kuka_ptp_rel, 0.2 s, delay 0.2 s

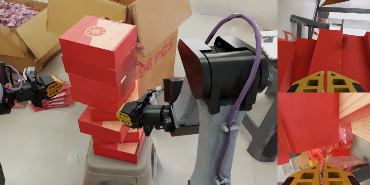R joints 16 106 27 44 -57 65, 283 -6 63, 20 93 -31, -16 -28 -95, 0. L joints 21 118 33 58 68 -69, 377 213 68, 65 -74 -16, 15 -8 98, 0. Camera -218 -122 618, 73 9 -68, 13 -99 1

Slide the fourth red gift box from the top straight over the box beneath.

R: PTP_REL {A1 -0.15, A2 1.97, A3 1.73, A4 0.41, A5 0.52, A6 -0.11}
L: PTP_REL {A1 -1.51, A2 -0.26, A3 -1.56, A4 1.31, A5 -0.24, A6 0.14}
